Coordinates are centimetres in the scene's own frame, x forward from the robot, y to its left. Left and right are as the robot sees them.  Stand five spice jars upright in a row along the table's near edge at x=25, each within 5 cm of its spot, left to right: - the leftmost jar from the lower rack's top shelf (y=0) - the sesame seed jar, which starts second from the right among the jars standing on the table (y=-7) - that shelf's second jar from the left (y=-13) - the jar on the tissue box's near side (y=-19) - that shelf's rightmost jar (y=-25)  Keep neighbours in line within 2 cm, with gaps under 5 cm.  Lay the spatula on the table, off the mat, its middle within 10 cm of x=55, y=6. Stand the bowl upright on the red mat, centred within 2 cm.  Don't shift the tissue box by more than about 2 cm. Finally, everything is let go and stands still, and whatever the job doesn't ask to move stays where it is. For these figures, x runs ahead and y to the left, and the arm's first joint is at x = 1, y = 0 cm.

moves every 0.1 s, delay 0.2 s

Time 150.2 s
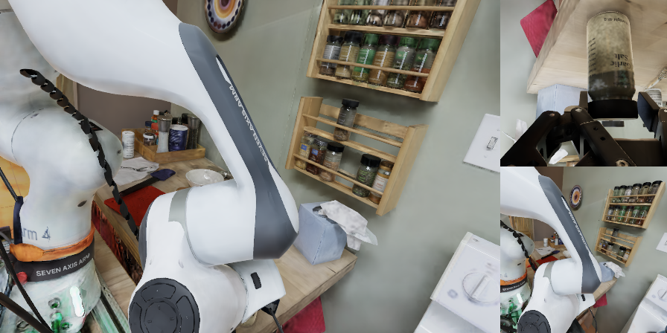C521 R515604362533558575409499542057e430468329

R505496498
R505497497
R505497497
R504497498
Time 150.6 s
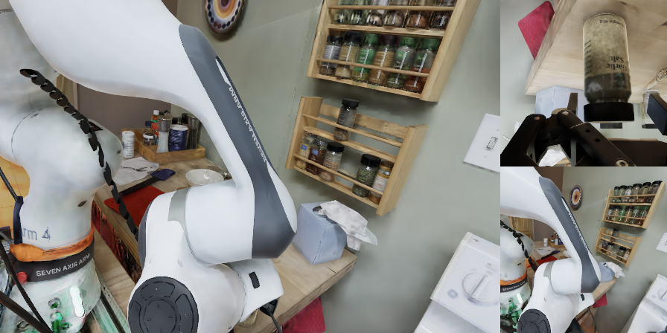C521 R515605362533558574409499542072e430468329

R502498499
hold
hold
R499497502
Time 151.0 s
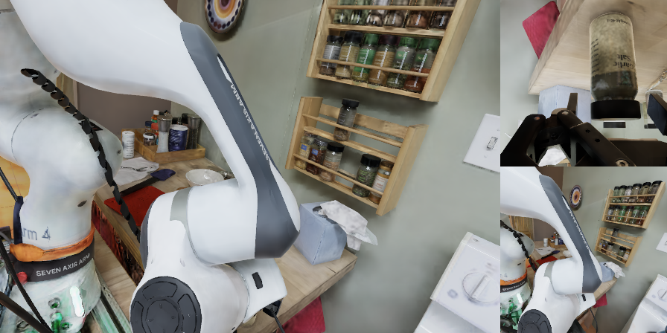C521 R516604361534558574409499542072e431468329

R499494501
R499487500
R498480497e480494512
R497469495e461495510
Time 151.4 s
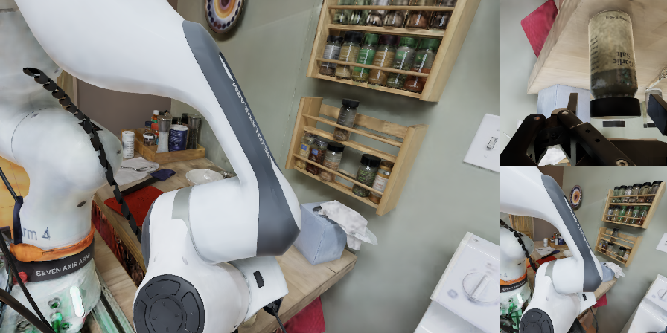C521 R516603362533558574409499541072e430467331

R494460494
R498457512496499501509
R504455530491497500509
R512467556485494501508
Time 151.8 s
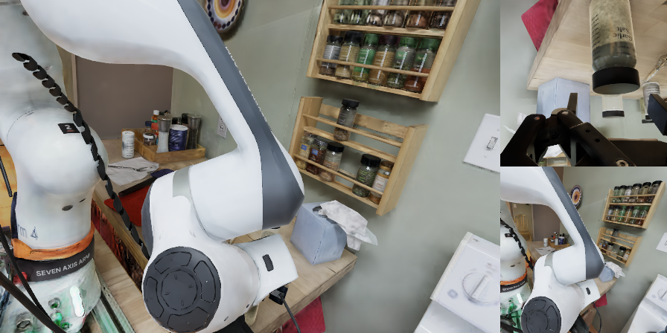C521 R516596361530561573409497540072e424465335

R518482573479492502500
R519496582475491504500
R519506585472489505500
R520510577473490506500
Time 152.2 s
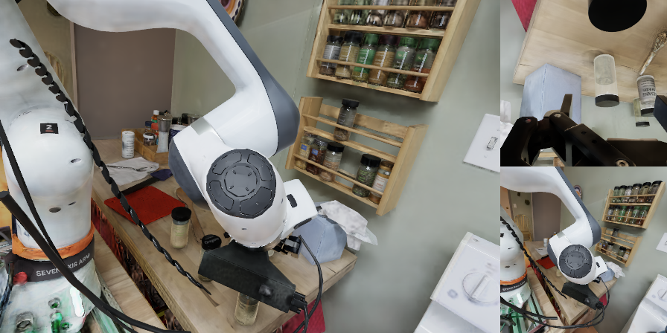C521 R520586378523571567406498534081e416465339

R525511568474491505500
R526511550479493504500
R526510537483495502500
R522507520488498501500
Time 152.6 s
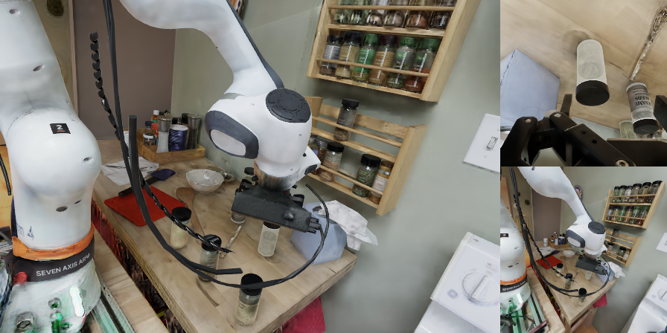C521 R523587404510587549402499522081e424462350

R518504509492499500500
R513500501496500499500
R510497498
R507495497
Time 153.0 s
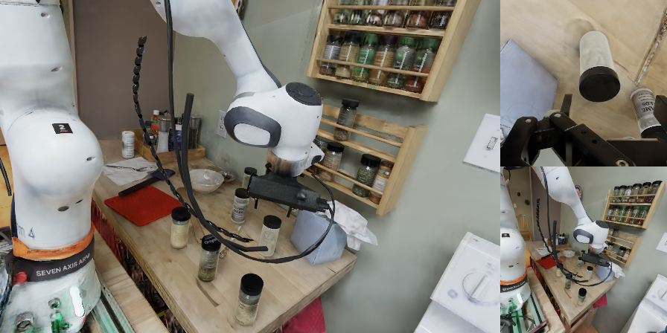C521 R527590413505592538402498518081e432462360

R505495497
R505495497
R505495497
R504495497
R503496497
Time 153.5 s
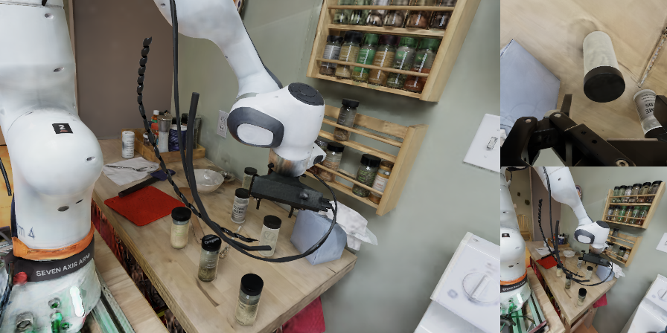C521 R528590413505593537402499518081e433462361

R502498497
R501498497
R500499498
hold
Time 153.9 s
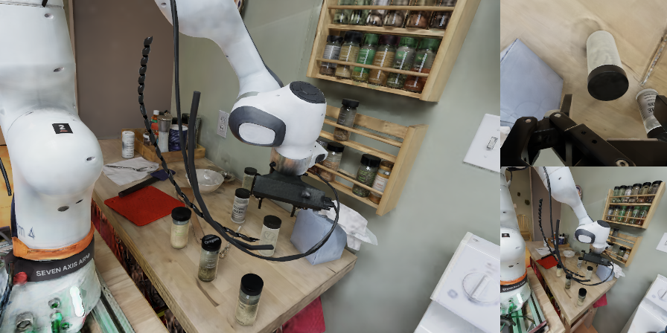C521 R529590412506593537402499518081e433462361

hold
hold
hold
hold
hold
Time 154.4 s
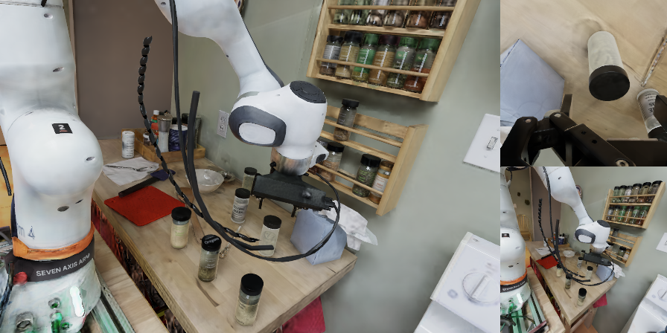C521 R529589412506593537402499519081e433462361

hold
R498501499
R498501499
hold
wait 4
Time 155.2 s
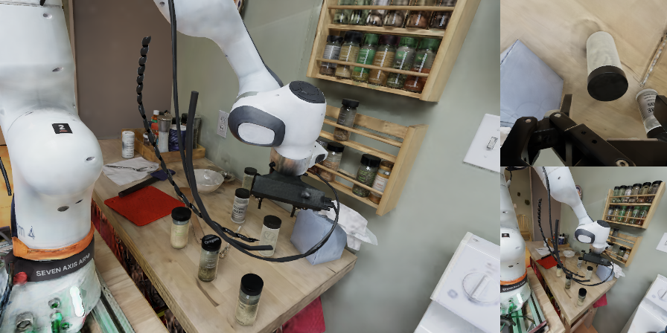C521 R529590412506593537402499519081e433462360

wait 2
R500502501
R500503501
R500508503
R500513505
R501520508
R502526511
R503530513
R505532513
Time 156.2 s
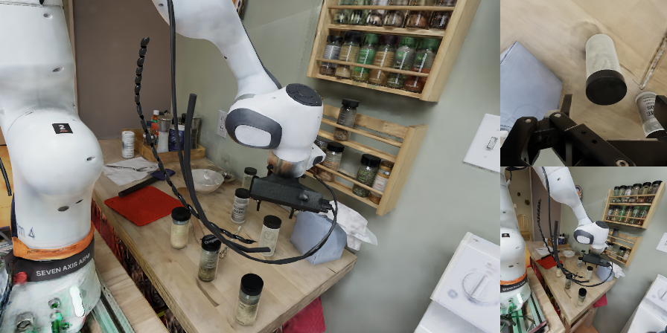C521 R528592412507593537402500518081e434462361

R506529512
R508525512
R509518512
R510513511
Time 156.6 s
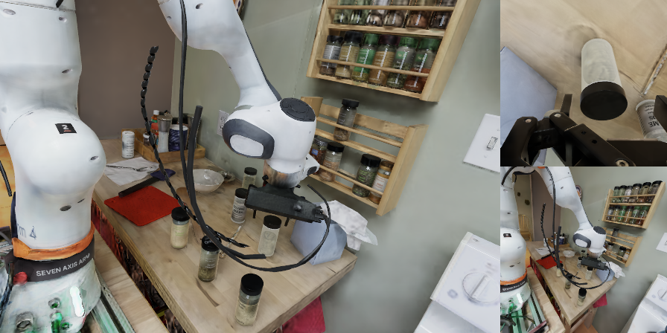C521 R527599414507593537402500518081e438463366

R510509510
R509506509
R508505509
R508504509
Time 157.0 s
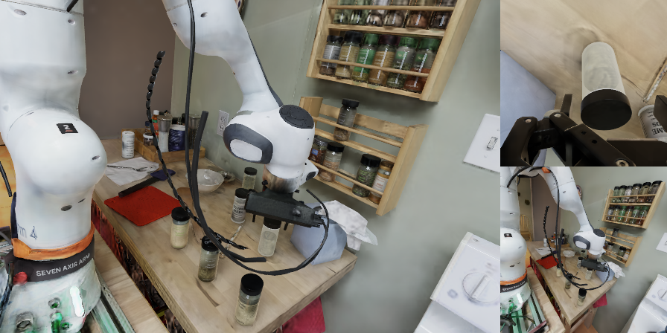C521 R527602414506593536402500518081e441464369

R507504509
R506505507
R505505505
R503503502
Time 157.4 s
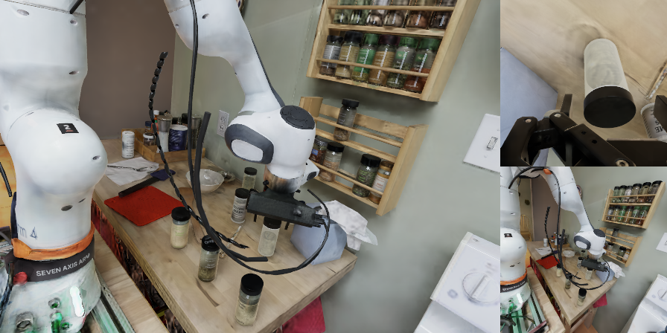C521 R528602416507593537402500518081e441464370

hold
hold
R499498500
R498498500
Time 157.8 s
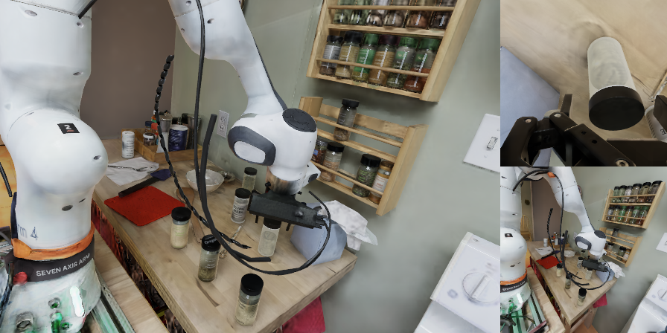C521 R530603417506593536402500518081e443465372

R498498500
R498498500
R498498500
R498498500
R498498500
R498498500
R498498500
R498498499
R498499499
R498500499
R498501499
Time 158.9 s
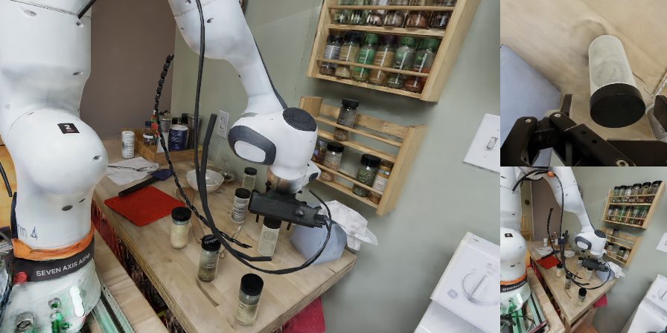C521 R530603417507593537402500519081e443465372

R498501499
hold
hold
hold
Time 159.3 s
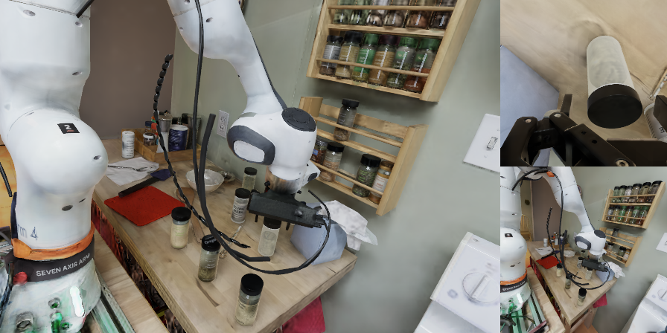C521 R529603417507593537402500519081e443465371

hold
R501500500500500500460
R501500500500500500460
R501500500500500500460
R501500500500500500460
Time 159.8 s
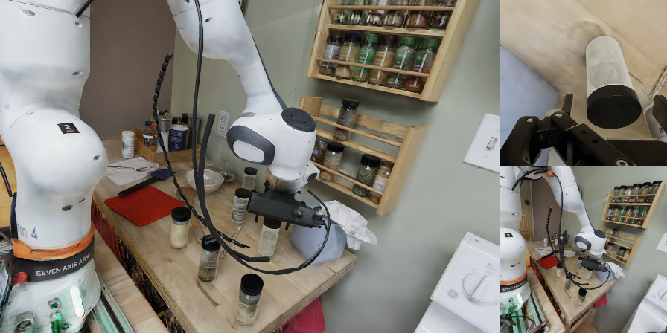C521 R529603417506593537402499519075e443465371

R501500500500500500460
R501500500500500500460
R501500500500500500460
R501500500500500500460
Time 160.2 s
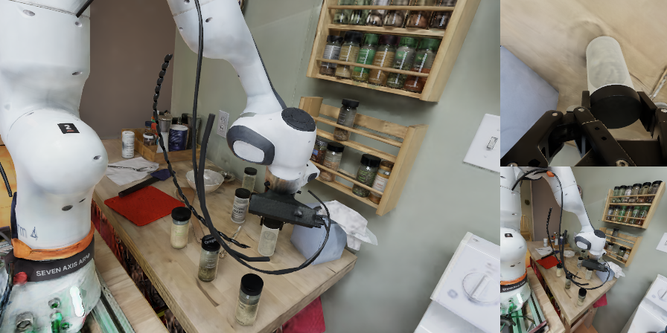C521 R529603417507593537402500519049e443465371

R501500500500500500460
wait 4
R501498499
R500496499
R500487498
R499478497
R497464490500495500490
R494452485500491501490
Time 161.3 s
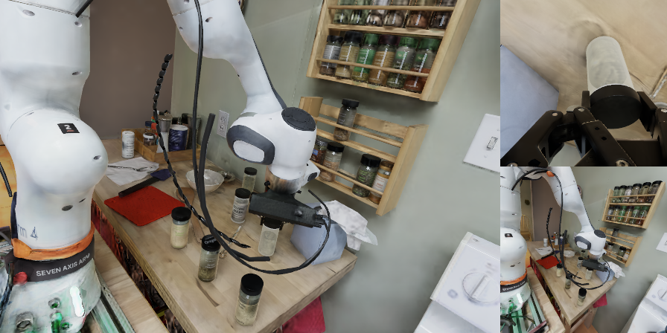C521 R529602417507593537402500518049e442464370

R490459477501481502490
R488470470501473502490
R489483465501465502490
R491493463500460502490
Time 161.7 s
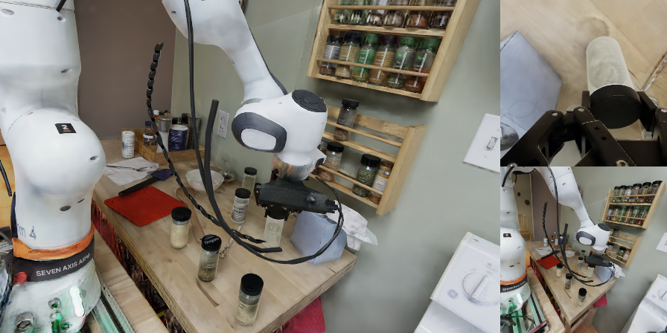C521 R530593413504593537400502506049e437463364

R492498462499458502490
R493500461498457502490
R486504455497461502490
R479507450497464502490
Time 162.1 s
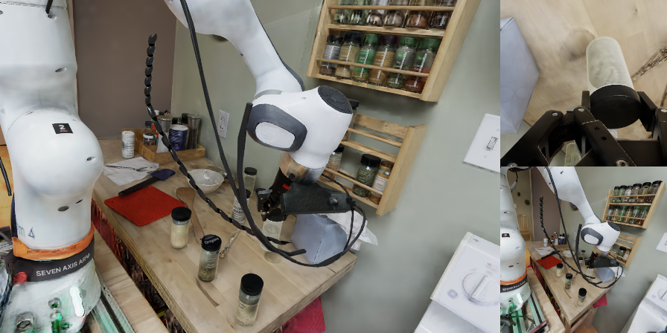C521 R526589403490592538405503468049e436462359

R471509449497473503490
R464508451498480503490
R460508456498487503490
R456506460499491502490
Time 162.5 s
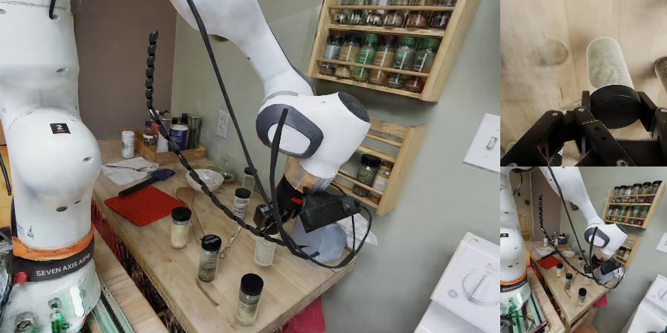C521 R522591390479593531421502439049e437463358

R457504466500494502490
R459504470501495501490
R466507476501497501490
R472511480
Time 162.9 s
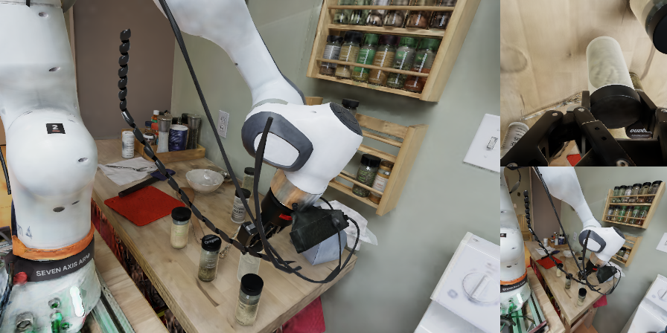C521 R512595378475593527427500432049e433462354

R480514485
R486517487
R491516490
R494515492
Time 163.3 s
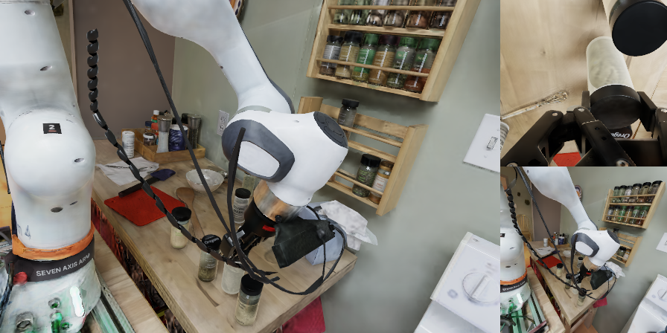C521 R505598374474592528428500431049e429462351

R497512494
R498510495
R499507496
R500505497
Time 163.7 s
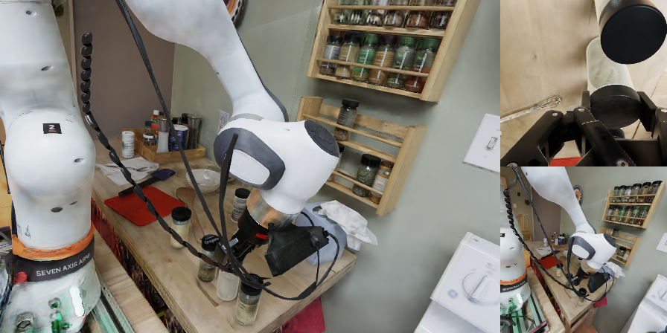C521 R503601372474593528428501430049e430462351

R500504498
R500504498
R500503499
R500502500
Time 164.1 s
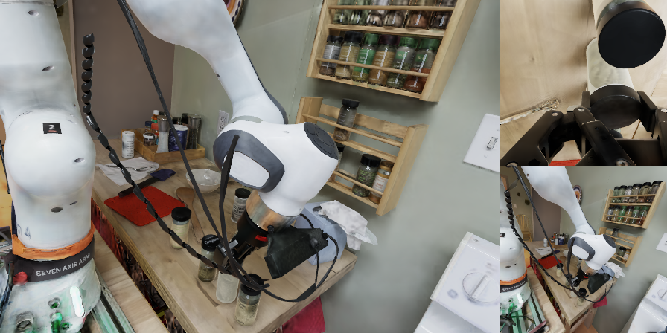C521 R503602372474593527428500430049e430462351

hold
hold
hold
R500501500500500500531
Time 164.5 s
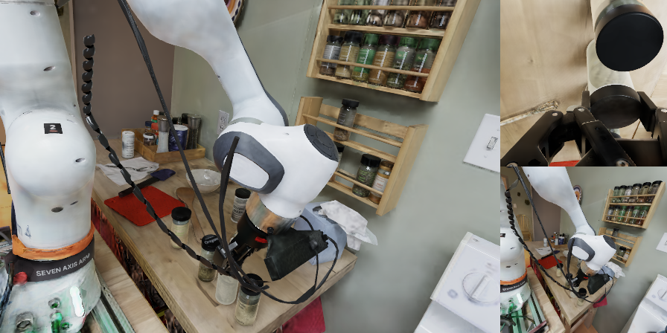C521 R503603371474593527428500430049e431462352

R500501500500500500531
R500501499500500500531
R500501499500500500524
R500500499500500500515
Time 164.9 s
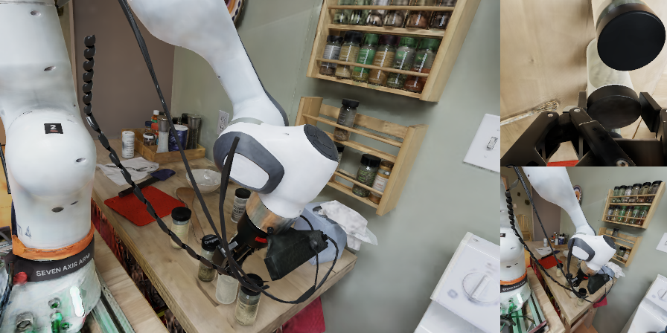C521 R503603372474593527428500431059e431462352

R500500499500500500507
hold
hold
hold
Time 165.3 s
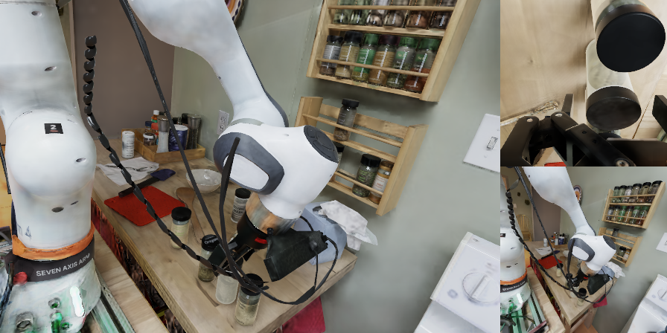C521 R503603371474593527428500431080e431462352

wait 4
R501497500
R501495500
R501485501
R501476501
R502459509500501500500
R501445516500502501500
R501451539499508501500
R501462558499513501500
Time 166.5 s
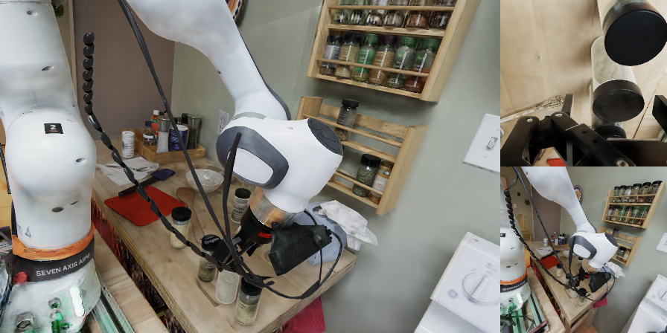C521 R505599373474593528428501430080e429462350

R499478575499517502500
R498491588500519503500
R501500593499521503500
R502505593499521503500
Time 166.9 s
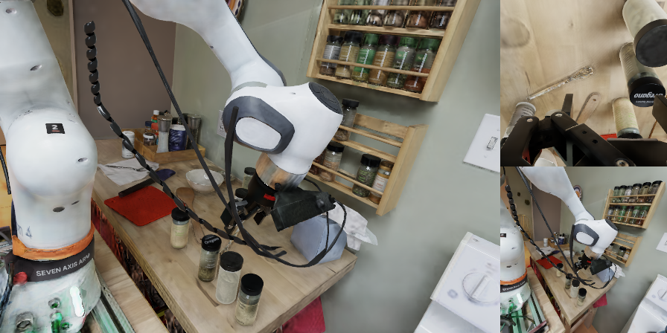C521 R507588390478592532421503438080e423462348

R504507590498521503500
R506508588498521503500
R509506582498520503500
R510506577498518503500
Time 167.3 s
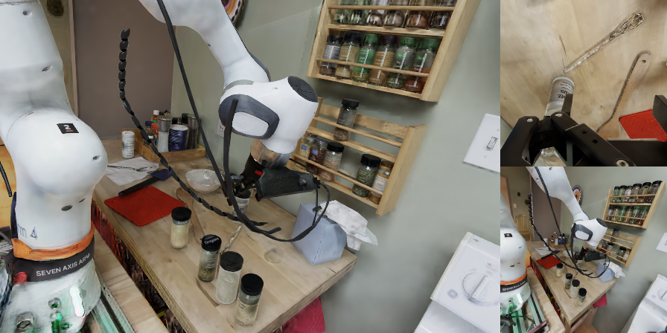C521 R507588418484591538411503454080e427462354

R509505562498515502500
R509505549498513502500
R507503533499510502500
R505502522499507502500
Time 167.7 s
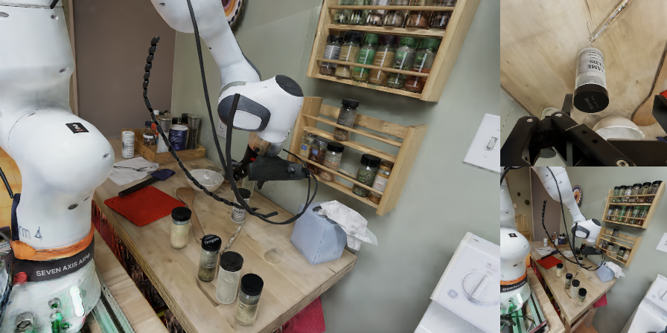C521 R508589439488591540405502468080e433462363

R504500513499505501500
R502499508499504501500
R500499507499503501500
R499499506
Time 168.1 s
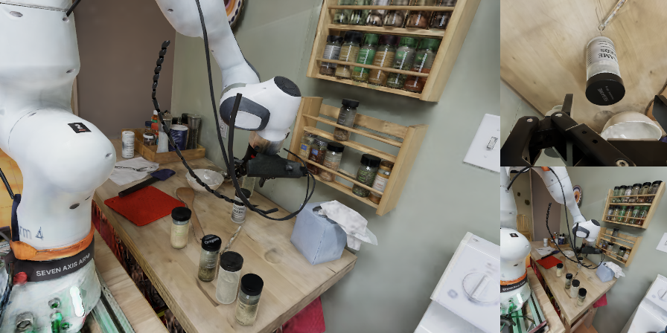C521 R510590445490591540404501473080e435463368

R499499506
R499499506
R499500505
R500500503
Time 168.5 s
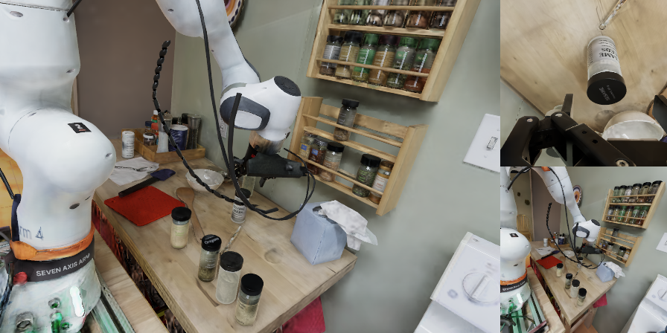C521 R510590445490591540403501474080e435463368

hold
hold
hold
hold
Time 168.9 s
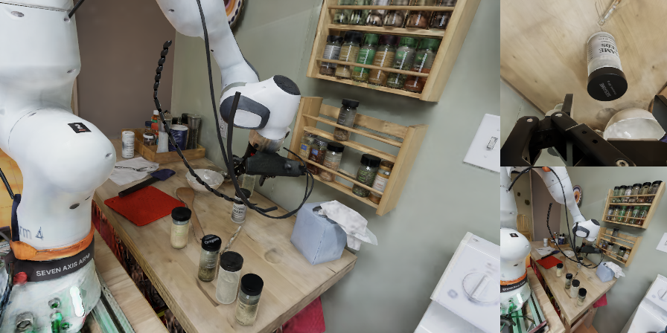C521 R509589447490591540403500476080e435463368

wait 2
R500502500
R499503500
R499508502
R497513504
R496519508
R495524511
R496526512
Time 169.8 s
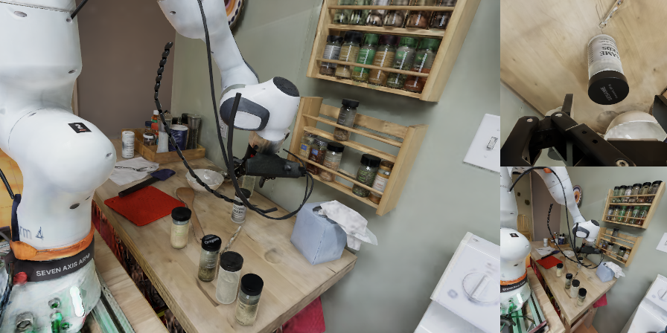C521 R509591447490592539403500476080e436463370

R497526512
R499523511
R500519510
R501513508
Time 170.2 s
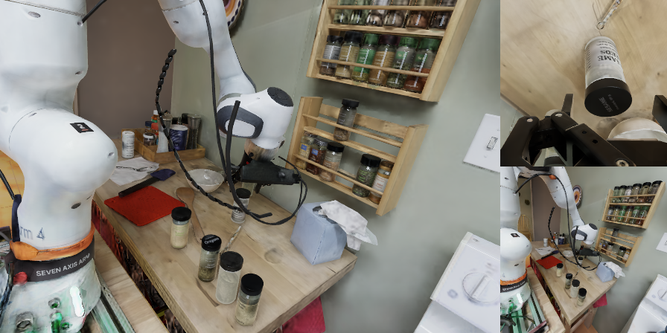C521 R508598449490592538403499477080e439464375

R501509506502498499500
R501505505502498499500
R501502504503499499500
R501500503503499499500
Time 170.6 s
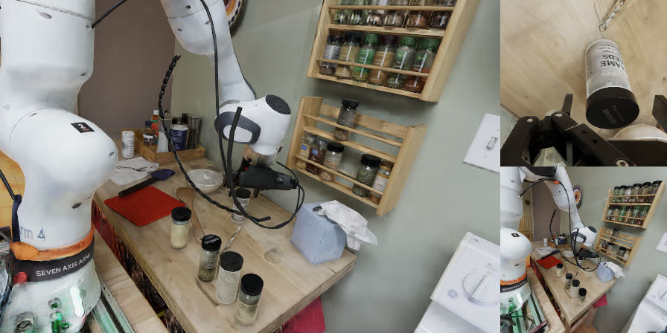C521 R507603451490592537403498477080e441466379

R500500503503498499500
R500500502502498499500
R500500502
hold
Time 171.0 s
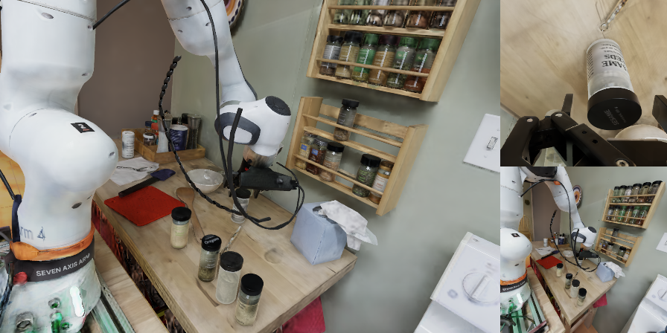C521 R508603451490592538403499477080e441466380

hold
hold
hold
hold
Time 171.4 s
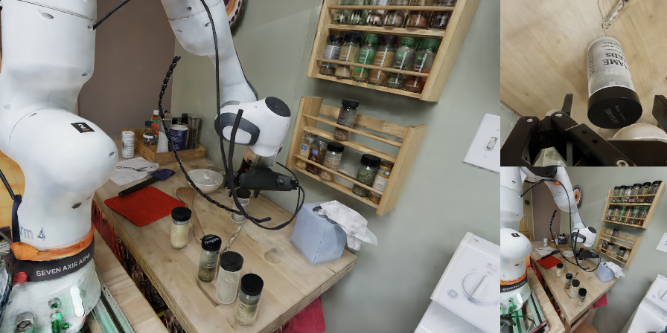C521 R508603452490591539403500475080e441466380

R500500500500500500460
R500499500500500500460
R500499500500500500460
R500500500500500500460
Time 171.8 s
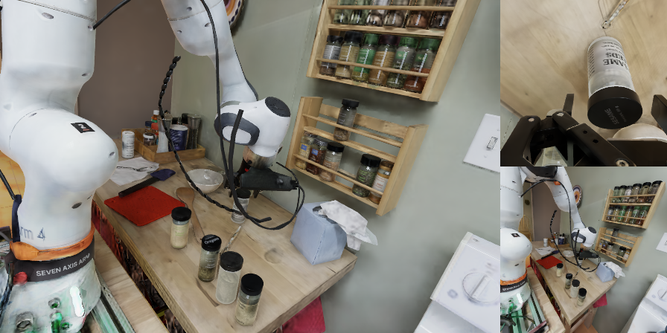C521 R508603452490591539403500475073e441466380

R500500500500500500460
R500500500500500500460
R500500500500500500460
R500500500500500500460
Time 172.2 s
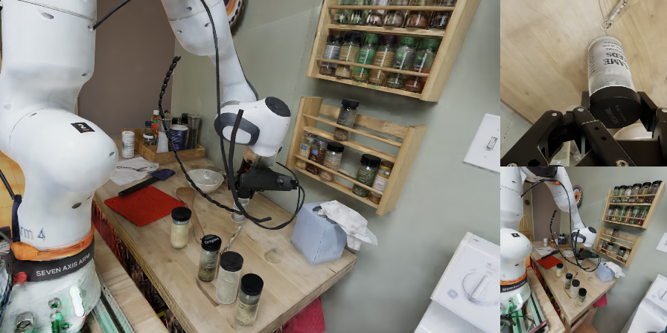C521 R508603452490591539403500475050e441466380

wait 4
R499498499
R499496499
R499488498
R498479497
R497465489500497500490
R495451480500493501490
R492454462501484502490
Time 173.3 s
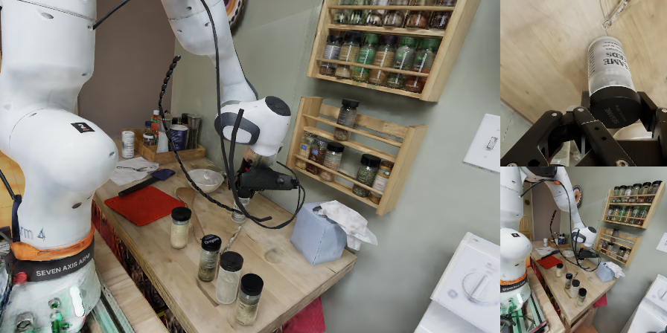C521 R508602452490592539403501474050e441466379

R489462446501475503490
R487476431500469503490
R484487423500465502490
R476494423500466502490
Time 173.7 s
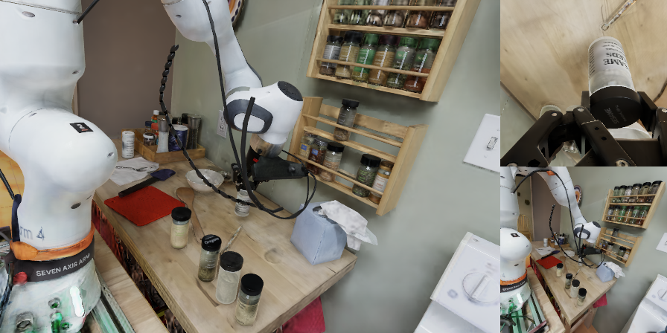C521 R509592444485592537409501458050e437463371

R469497426500469502490
R461498435500476502490
R455498442500482501490
R451497449501488501490
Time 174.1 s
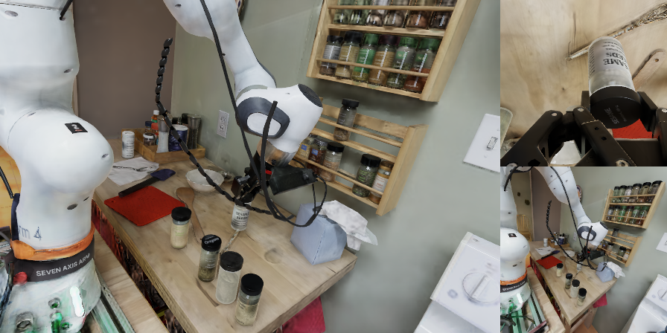C521 R506592424473592529427500432050e435462363

R449497453501492501490
R450496457502494501490
R452496459502496501490
R456499464502497501490
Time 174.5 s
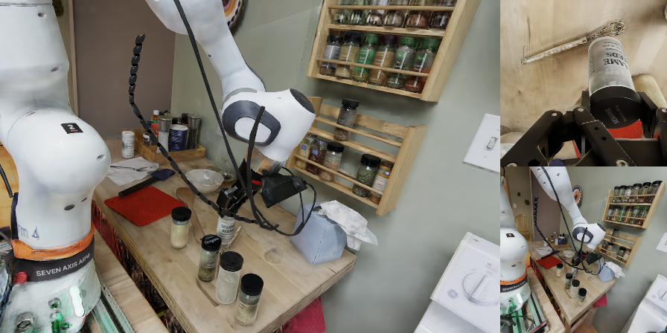C521 R496595410469592525436499424050e430462355

R459501467501497501490
R465505472
R470509477
R478512482
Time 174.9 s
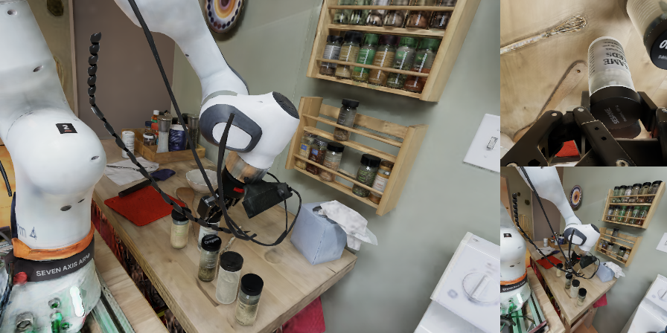C521 R486596401468591525438499422050e422462347

R484514485
R489513488
R493512490
R495509492
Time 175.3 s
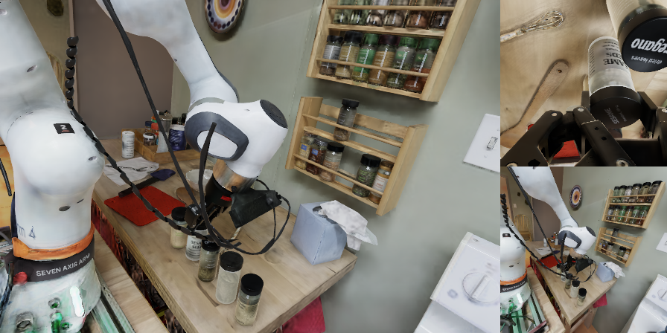C521 R481600398467591525438499421050e419463345

R496507493
R496505495
R496503496
R496502496
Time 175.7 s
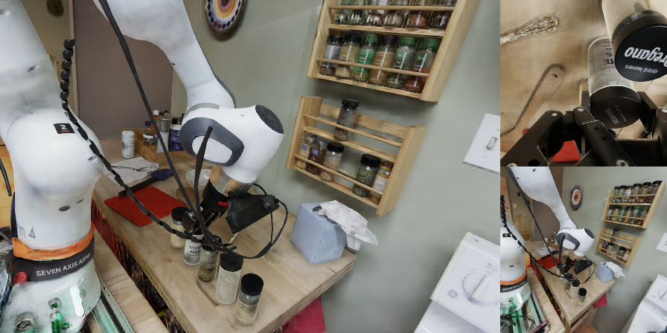C521 R480602397468591525438500421050e420463345

R496501497
R496501497
R496501497
R497501497
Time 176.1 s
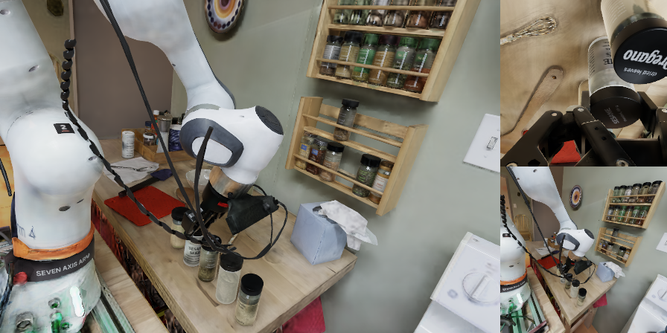C521 R480603396467591525439499421050e420463345

R497501497
R497501498
R497501498
R498501499
